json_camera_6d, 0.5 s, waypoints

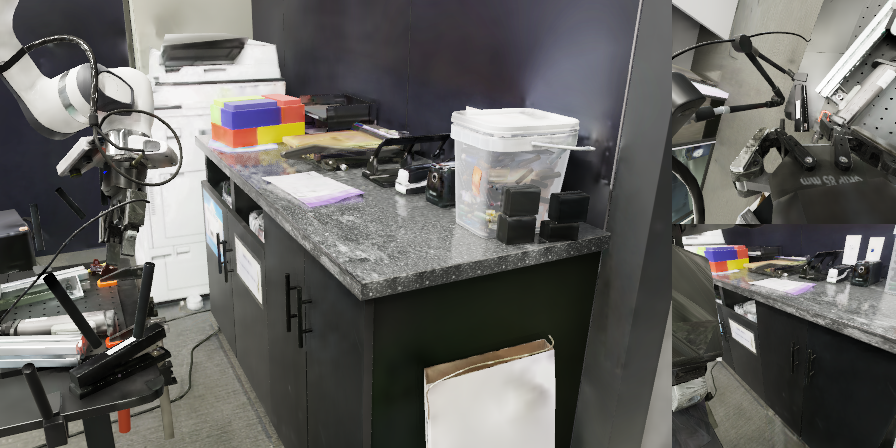R -364 54 1029, 5 95 -32, -63 28 72, 60. Camera 579, 0 -94 -34
{"arm": {"position": [-0.364, 0.054, 1.029], "rotation": [-0.773, -0.167, -0.612, -0.633, 0.275, 0.724], "gripper": 0.060}}

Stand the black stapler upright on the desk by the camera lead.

{"arm": {"position": [-0.366, 0.040, 1.036], "rotation": [-0.756, -0.160, -0.635, -0.653, 0.256, 0.713], "gripper": 0.060}}
